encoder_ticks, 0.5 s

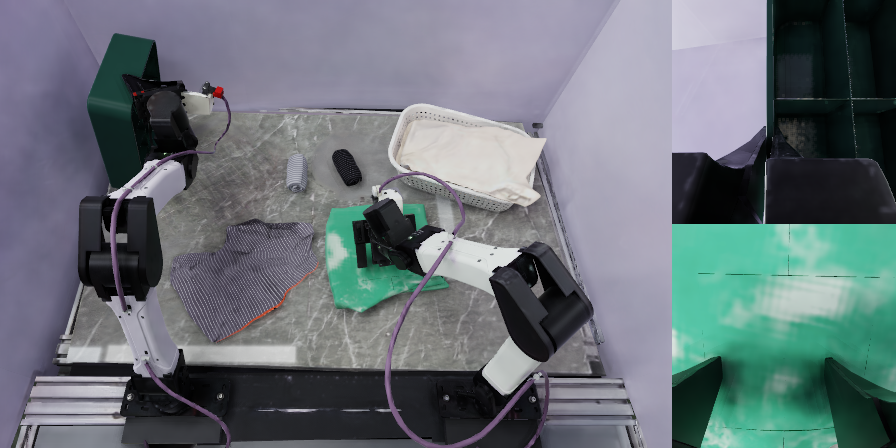R joints 38 96 51 -12 16 23, 313 -106 42, 58 11 -81, 18 -98 0, 83. L joints -1 112 77 38 -30 101, 560 418 304, 87 49 5, -4 17 -98, 3. Camera -147 22 964, 50 -2 -87, 0 -100 3
2475,3144,2628,1913,2229,2305,83,2041,3320,2929,2477,1710,3199,3

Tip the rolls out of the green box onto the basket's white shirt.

2471,3179,2664,1921,2197,2258,84,2040,3322,2934,2479,1709,3196,0
